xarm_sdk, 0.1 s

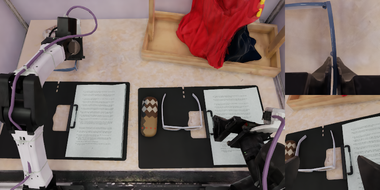R 209 -260 205, 96 8 -28, -2 -95 -32, 87. L 549 287 52, 59 13 -80, 6 -99 -12, 7. Camera 3 -17 841, 41 3 -91, 1 -100 -3
right.set_servo_cartesian([209.4, -259.7, 205.1, -130.7, -64.6, -47.5])
right.set_gripper_position(850)
left.set_servo_cartesian([549.2, 286.6, 52.3, -171.7, -36.4, -1.6])
left.set_gripper_position(68)

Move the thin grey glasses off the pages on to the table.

right.set_servo_cartesian([209.4, -259.7, 205.2, -130.6, -64.6, -47.5])
left.set_servo_cartesian([555.9, 288.4, 38.9, -172.0, -38.4, -2.9])
left.set_gripper_position(0)
